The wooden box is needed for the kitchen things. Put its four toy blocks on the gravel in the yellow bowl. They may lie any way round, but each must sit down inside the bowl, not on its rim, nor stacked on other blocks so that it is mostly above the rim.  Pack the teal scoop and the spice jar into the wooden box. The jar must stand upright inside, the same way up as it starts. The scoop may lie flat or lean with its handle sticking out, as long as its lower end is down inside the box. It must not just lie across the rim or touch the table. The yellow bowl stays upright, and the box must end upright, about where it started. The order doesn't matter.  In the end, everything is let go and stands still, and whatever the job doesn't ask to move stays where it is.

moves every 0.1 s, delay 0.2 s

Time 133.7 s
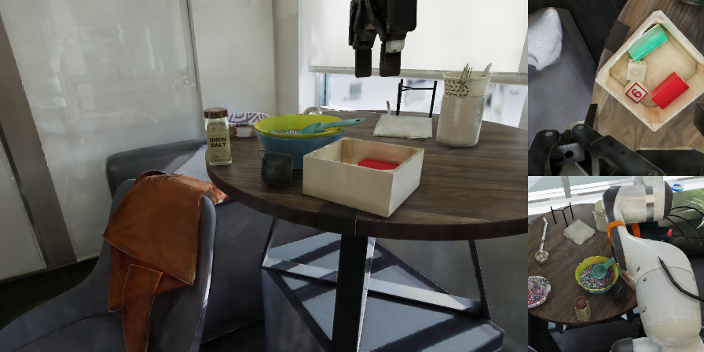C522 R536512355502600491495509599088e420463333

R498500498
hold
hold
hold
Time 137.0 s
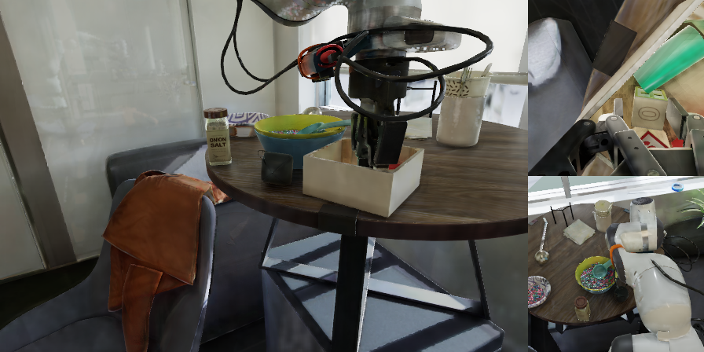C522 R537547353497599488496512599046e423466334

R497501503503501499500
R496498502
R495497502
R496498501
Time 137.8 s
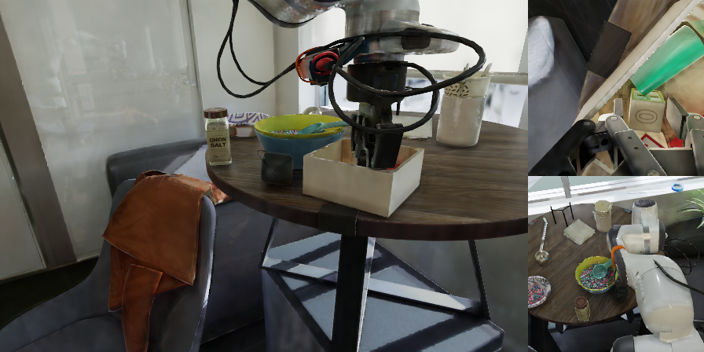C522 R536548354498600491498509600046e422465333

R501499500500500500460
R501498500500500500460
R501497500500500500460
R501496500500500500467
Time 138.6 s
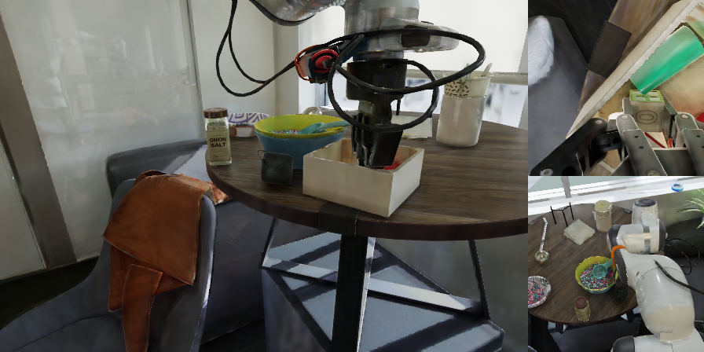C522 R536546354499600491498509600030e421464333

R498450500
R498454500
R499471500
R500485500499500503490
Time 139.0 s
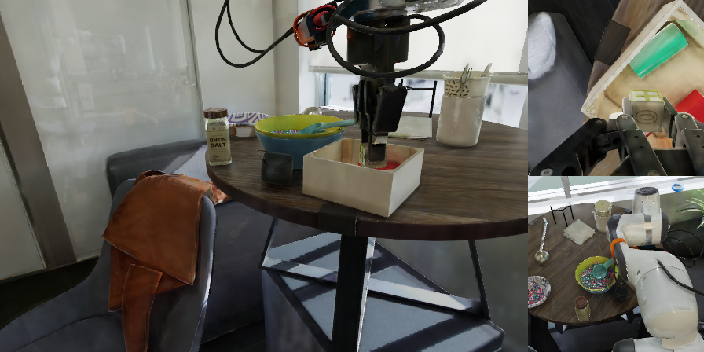C522 R537533354501600492499508600030e420463332

R500496500499499503490
R500500500499499504490
R500501500499499504490
R500501500499499503490
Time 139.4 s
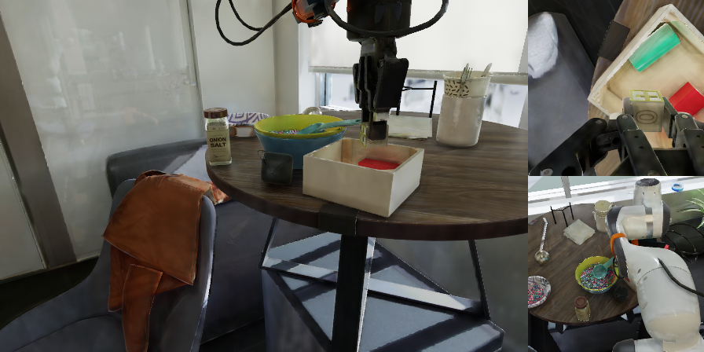C522 R536529354501600492499508600030e419462332

R503500500
R504498501
R504497501
R503496501
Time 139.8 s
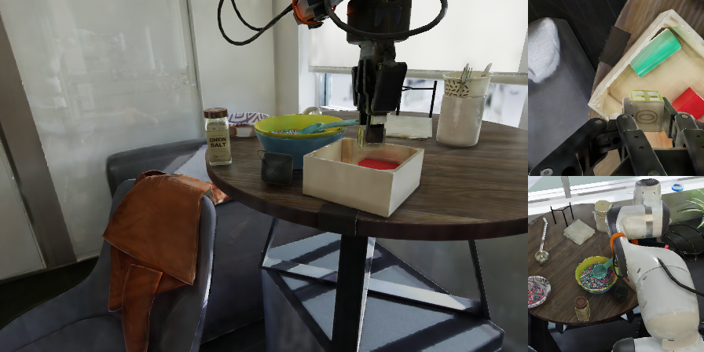C522 R536530354498600491499509600030e421464333

R501497500
hold
hold
hold
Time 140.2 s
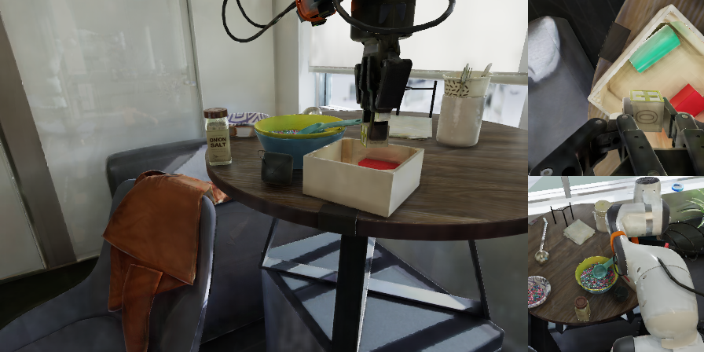C522 R537529354498600491498509600030e422464333

hold
R492498510501495501490
R485495519501491501490
R477492530502485502490
R470489536502480502490
R473490526502485501490
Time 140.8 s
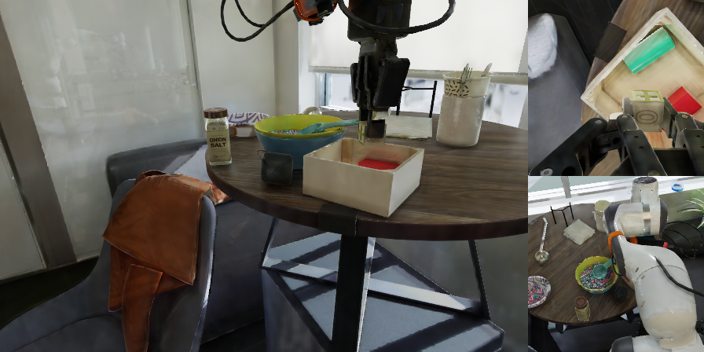C522 R536529357498600492492508599030e421464334

R471490523502483501490
R469491522502481501490
R467492525503478502490
R465493529503477501490
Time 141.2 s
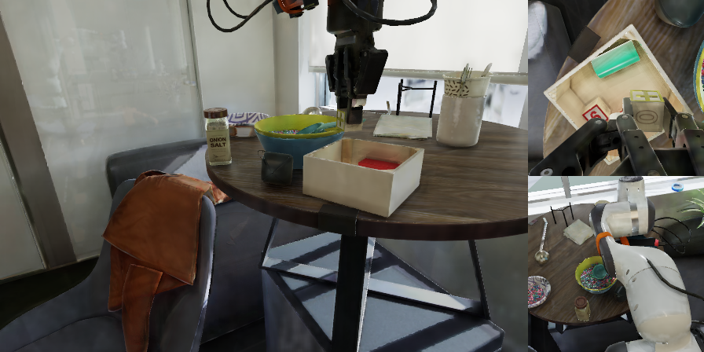C522 R530525369498600493472506596030e418462335

R463494531503476501490
R462495531503475501490
R463498533503476500490
R464500534503476500490
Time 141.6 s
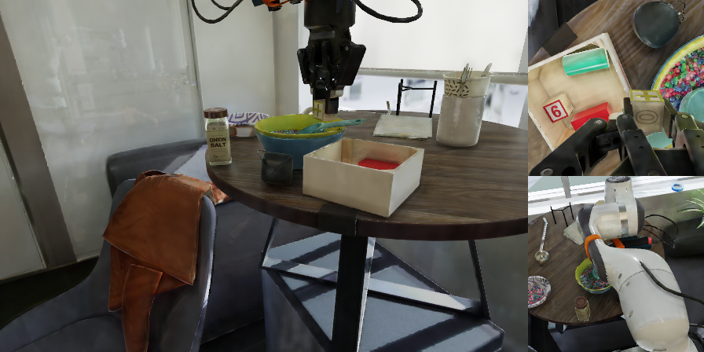C522 R521523379497600496449502586030e413459336

R473502524503483499490
R481514516502488498490
R488523508502491497490
R491528505502493497490
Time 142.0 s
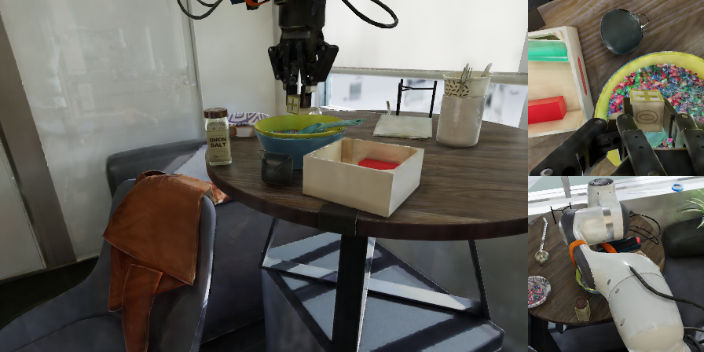C522 R513523389495600497432499574030e410457337

R491527504502495497490
R493522502502497497490
R494517501502498497490
R495512499502499497490
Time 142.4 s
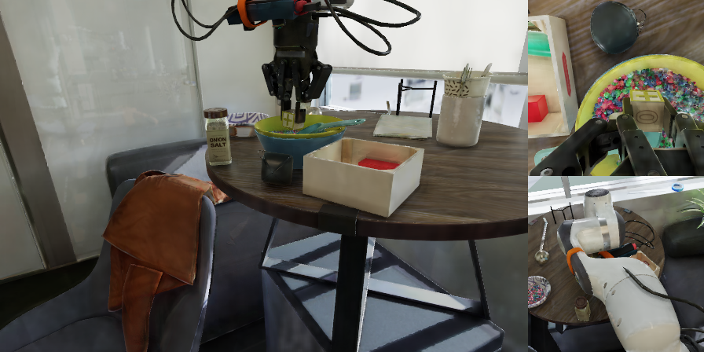C522 R512532391495600497428499569030e409456337

R496510499502500497490
R496509499502500497490
R497509499502500497490
R497509499502500497490
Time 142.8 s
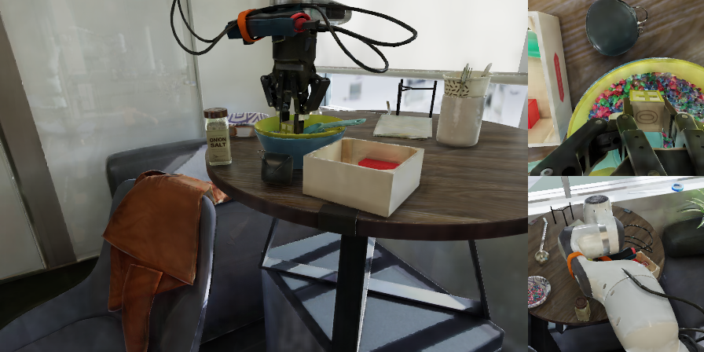C522 R511536391495600497427499569030e409456337

R497507499502500497490
R498504499502500497490
R498502499502500497490
R499500499502500496490
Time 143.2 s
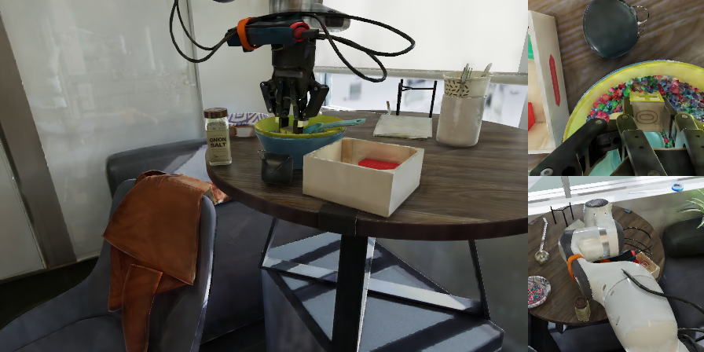C522 R511538391495600497427498569030e409456337

R499500499502500496490
R498499498502500497490
R497499497
R497500497
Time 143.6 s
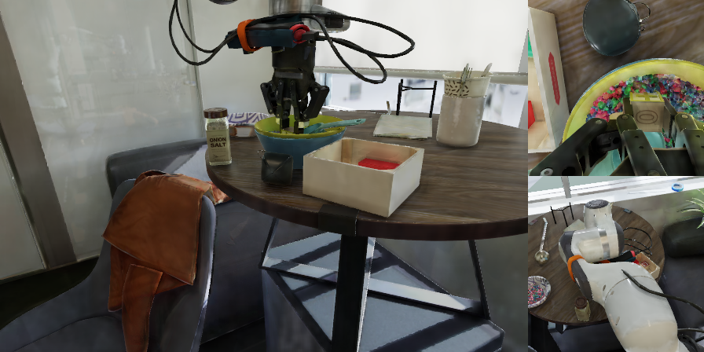C522 R511538391497600497427499568030e408456337

R497501498
R498502499
hold
hold
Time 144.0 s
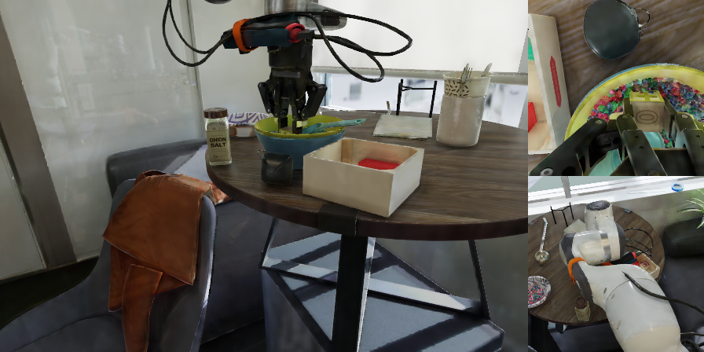C522 R510538390498600498427500569030e407454336

R502500502
R502500502
R502500502
R502499502500500500519
R502498501500500500519
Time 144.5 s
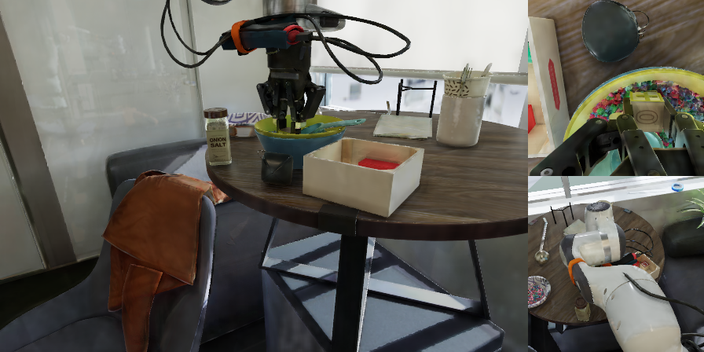C522 R510538390498600498427499568030e406454336

R502497501500501500519
R502496501500501500512
R503484500500502500500
R503472500500503500500
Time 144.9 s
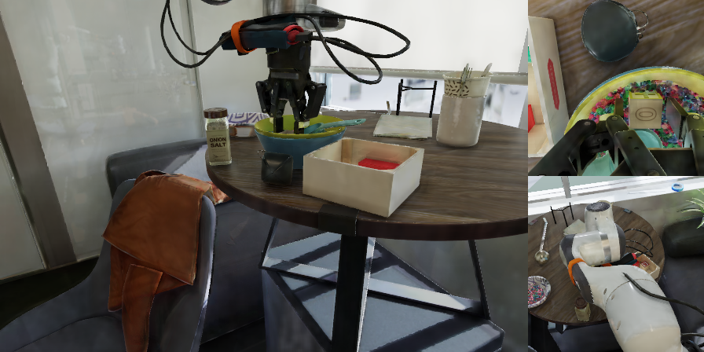C522 R510538390498600498427499568049e406454336

R509469492499511499500
R512471484498519500500
R516480478498525500500
R519488475497527500500
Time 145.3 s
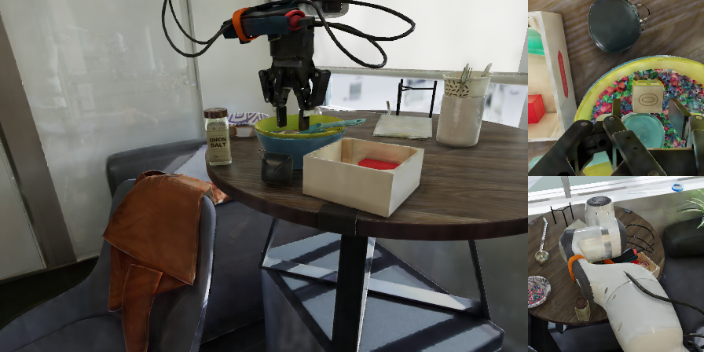C522 R513531390501600500432501573049e406454336

R520495475497529500500
R520499476497529500500
R520501478497529500500
R521502480497529500500
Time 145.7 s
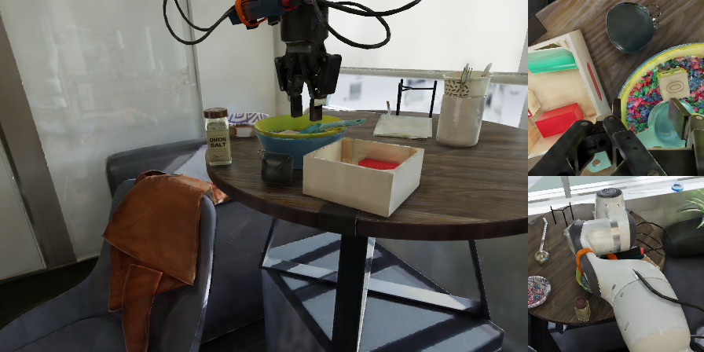C522 R518528383503600500450502586049e407454335

R522503481497530500500
R523503481498530499500
R524504480498530499500
R524504480498529498500
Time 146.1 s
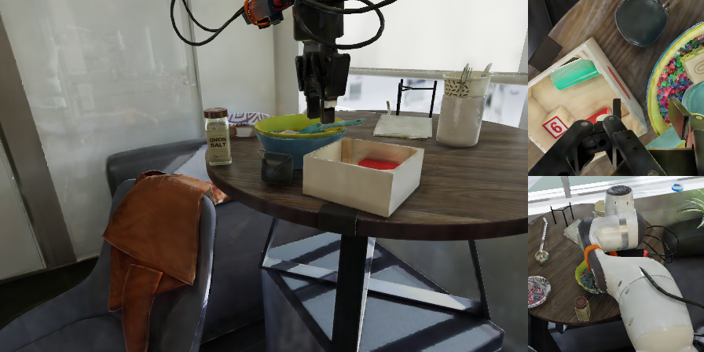C522 R524528376504600499479502598049e409455334

R525504481498529498500
R525505482498529498500
R526505483498529497500
R527506482498530497500
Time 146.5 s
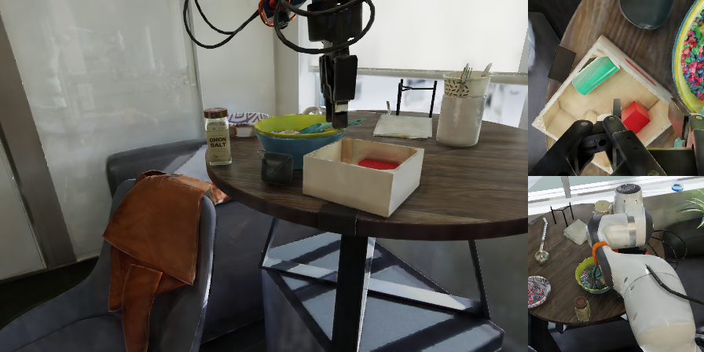C522 R529528370505600498506502600049e411457334

R528506482498530497500
R529507481499529496500
R529507481499528496500
R527507483499525497500
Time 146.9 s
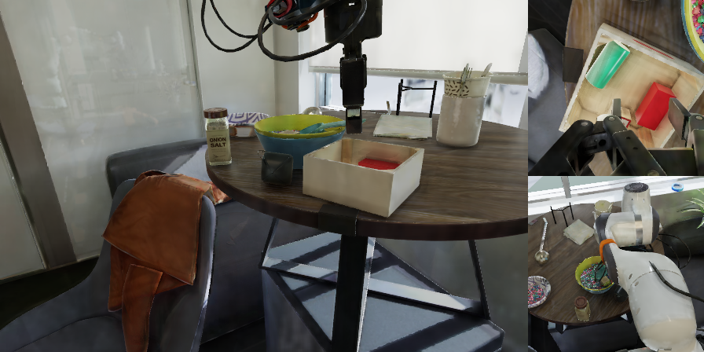C522 R535529363507600496533501594049e414459333

R523506486499522498500
R521506490499518498500
R518505493499515498500
R516505495499512499500
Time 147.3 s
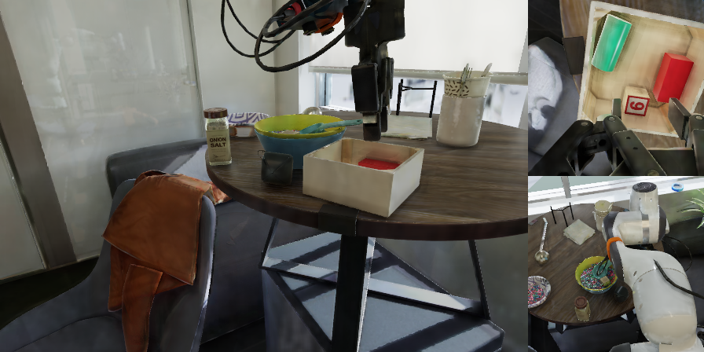C522 R540530358509599495552500585049e417461333

R514505496499511499500
R514505496499510499500
R513505495499510499500
R512505496499509499500
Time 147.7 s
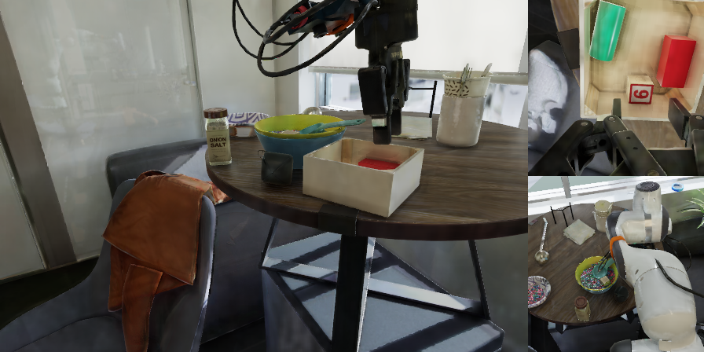C522 R543531356510599494559499581049e419462333

R510504498499507500500
R508504501499505500500
R507504502499504500500
R505504503499503500500
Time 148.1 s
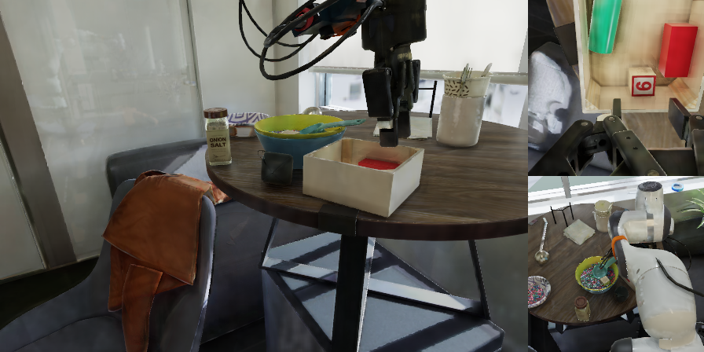C522 R545531354511599494564498577049e420463333

R505504503499503500500
R504503502
R503502502
hold
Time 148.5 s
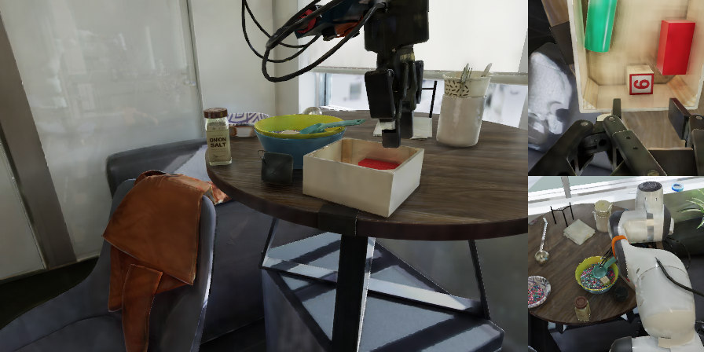C522 R546532354511599494565498576049e421464333

hold
R497499499
R496499498
R496499498
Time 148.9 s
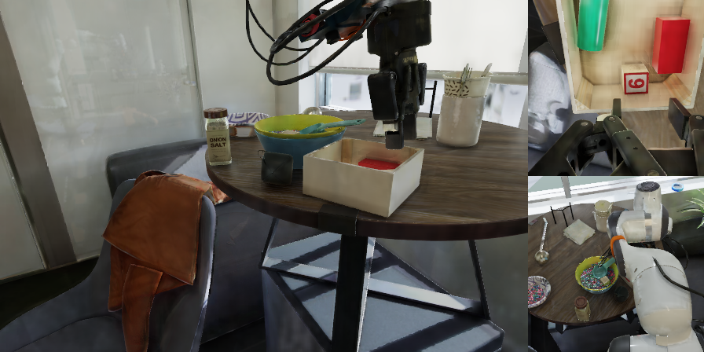C522 R547532355511599493566498575049e422465334

R496499499
R497499499
R497499499
R498499500
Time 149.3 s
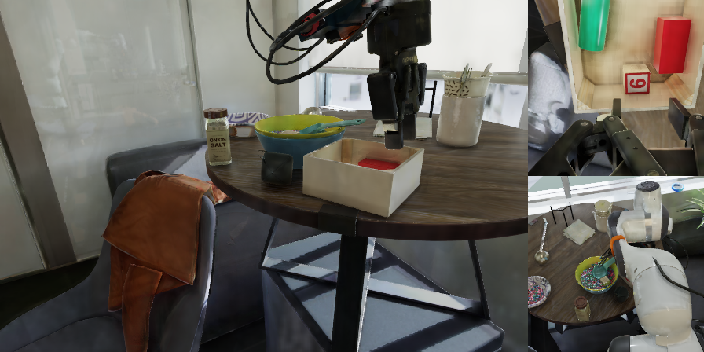C522 R547532355511599493566498575049e422465334

R498499500
R497507502501500501500
R497515504502499502500
R498524503
R500531502
R503532501
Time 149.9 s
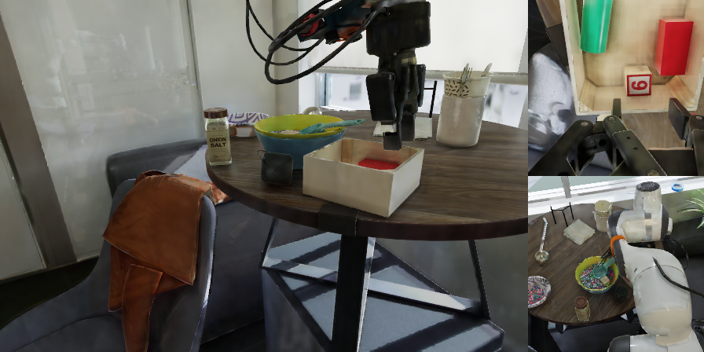C522 R546534355509599493566499575049e422465334

R505525502
R506521502502499498500
R506518501502499497500
R506517501503499497500
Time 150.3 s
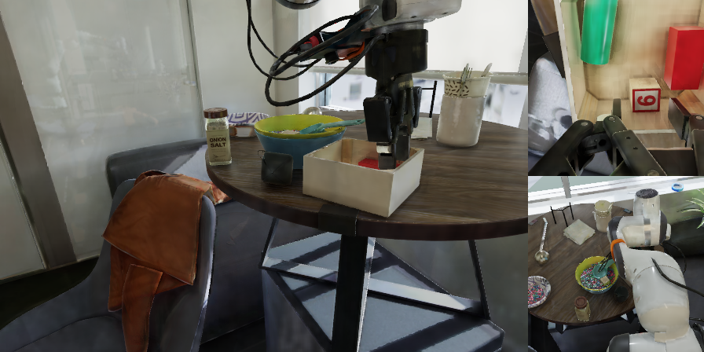C522 R545541355506599492566502575049e423467335

R505517501502499497500
R505516501502499497500
R505516501502500497500
R505516501502500498500
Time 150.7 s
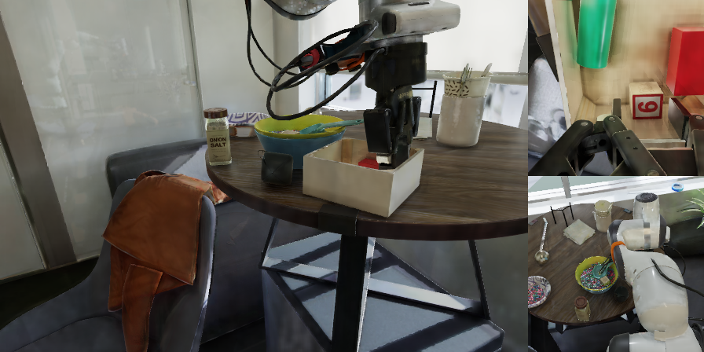C522 R545544355507599492566501575049e424467335

R505514501502500498500
R505511501502500497500
R506509501502500497500
R505507501502500497500
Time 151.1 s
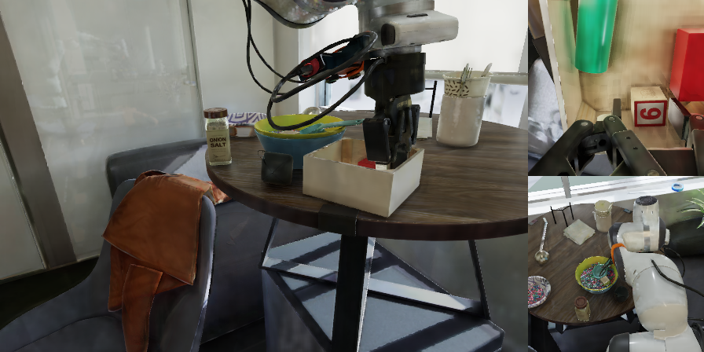C522 R545546354507599492566501575049e424467335

R505506501502500497500
R505506501502500497500
R503505501
R501503500
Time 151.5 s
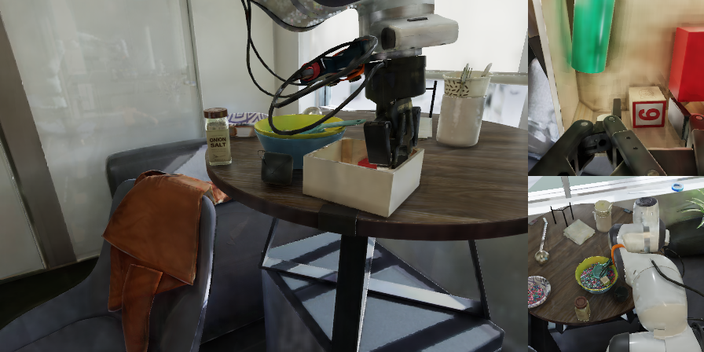C522 R546548355508599493566500575049e424467335

hold
hold
R498499501
R498499501
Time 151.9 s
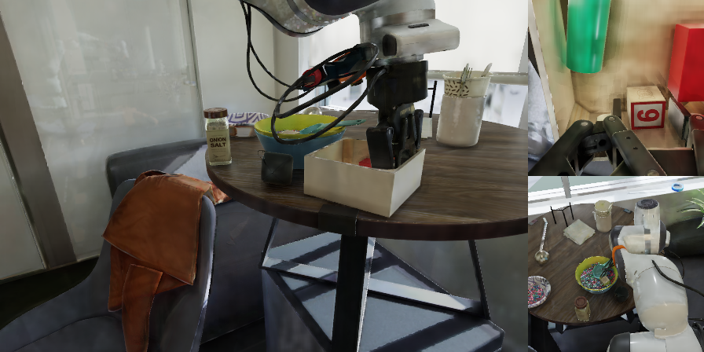C522 R547548355510599494566498575049e424467335

R498499501
R498499501
R498499500
hold
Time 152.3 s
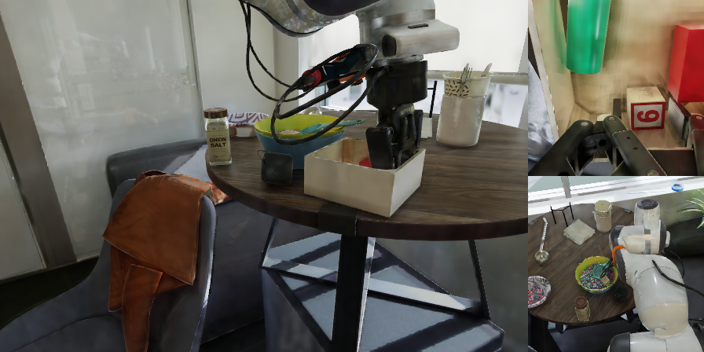C522 R547549355510599494566498575049e424467335

hold
R500498499500499500460
R500497499500499500460
R500497499500499500460
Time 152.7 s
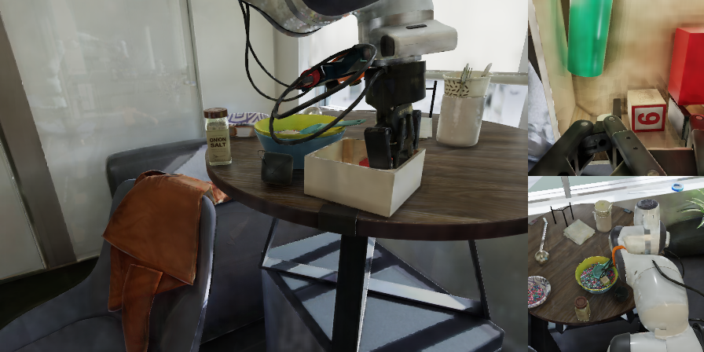C522 R547549355509599494566498575047e424467334

R500497499500499501464
R498488500500499501471
R496478500500499501471
R496463500500499501471
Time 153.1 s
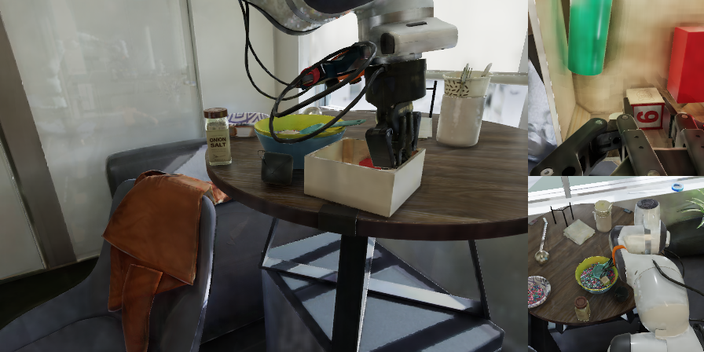C522 R547548355510599494566498575030e423466334

R496451500
R497450500
R499454500
R500471500
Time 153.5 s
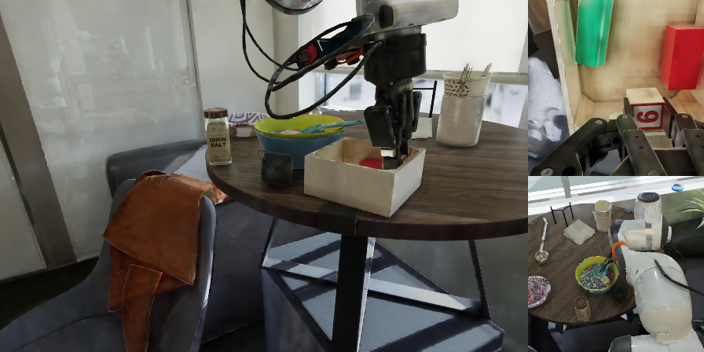C522 R546537355511599495566497575030e421464334

R501486500
R502496500
hold
R502500500
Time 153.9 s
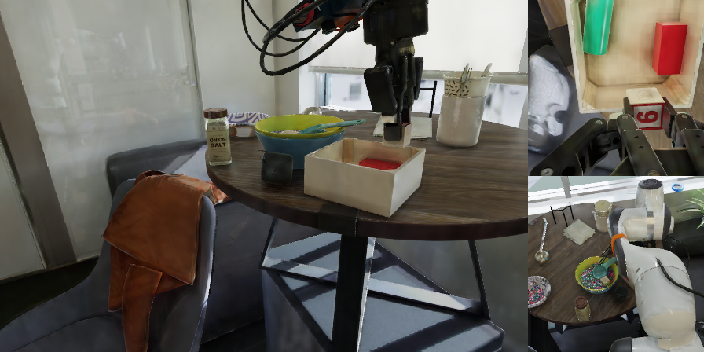C522 R545529355511599495566496575030e420463333

R502500500
R504499501
R506499501
R506498501
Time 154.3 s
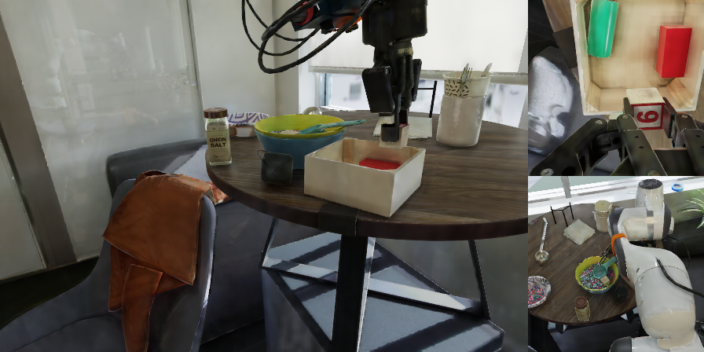C522 R544530355509599494565498576030e421464334

R504498501
R502498500
hold
hold
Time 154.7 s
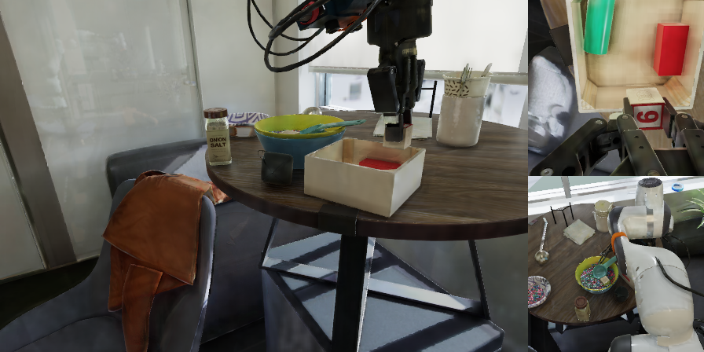C522 R546530355509599495565498576030e422465334

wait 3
R494498510500503500490
R489496521500505500490
R482493533500509500490
R477490542499512500490
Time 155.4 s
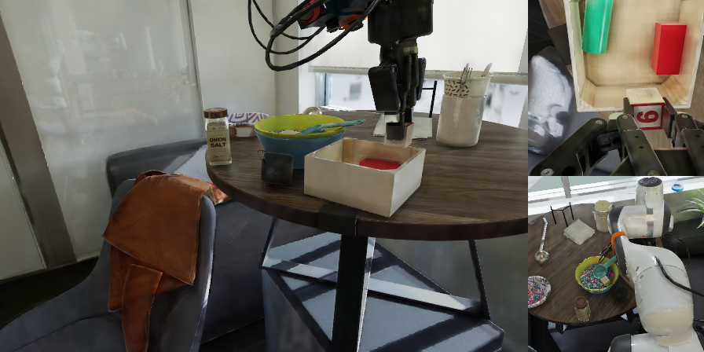C522 R546529356509599495565498576030e422466334

R475489542499513500490
R474488541499515500490
R474488538498516500490
R475489535498517500490
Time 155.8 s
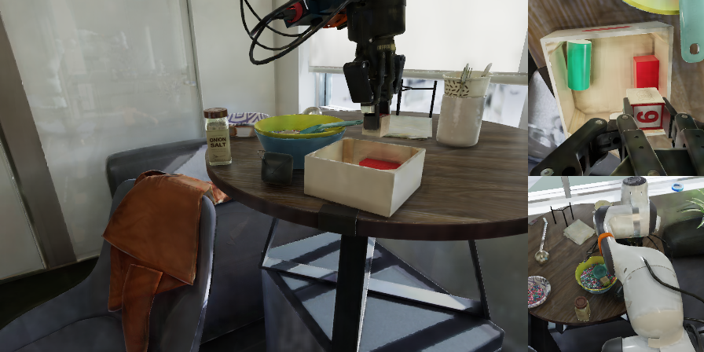C522 R540528370507600495573498569030e420465338

R475490536497517500490
R475490536497518499490
R476491535496517499490
R476492535496517499490
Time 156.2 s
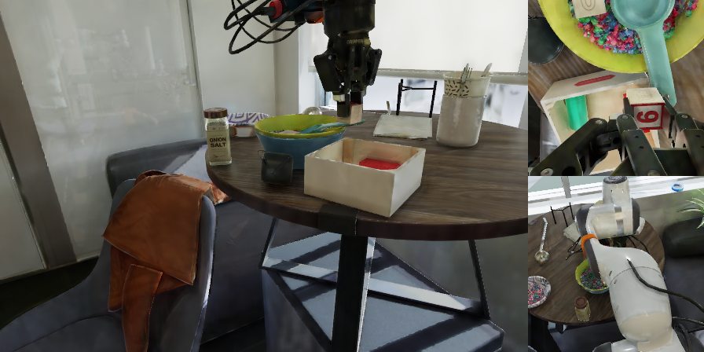C522 R534526381505600495581499559030e418464342

R477492535496517498490
R479493534496517498490
R480497535495517498490
R481500536495516498490
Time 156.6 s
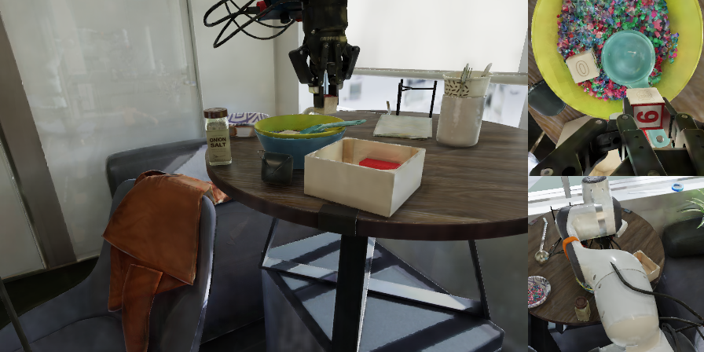C522 R526524394503600495588500547030e417464346

R484503537495515498490
R490515528495513498490
R496524518496510497490
R500528509496508497490
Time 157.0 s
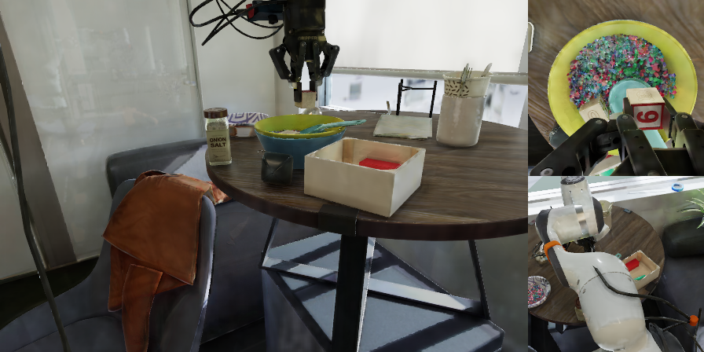C522 R518524408501600493594502534030e415466351

R503527505497506497490
R504520503497505496490
R504517502498504495490
R504515501498503495490
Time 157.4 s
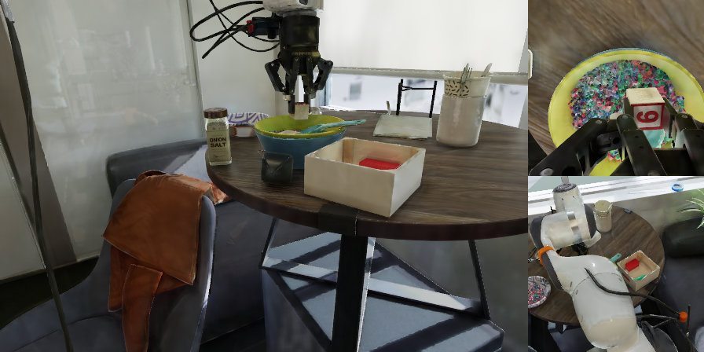C522 R517531410499600491596504529030e416467353

R503514500498502495490
R503513499498502495490
R503513500498502495490
R503513500498502495490
